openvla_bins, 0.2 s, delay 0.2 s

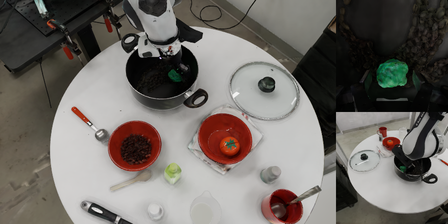R 32 -137 908, 21 38 90, -72 -56 40, 75. Camera 774, -1 -46 -89

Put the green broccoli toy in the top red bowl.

128 127 128 128 128 128 218
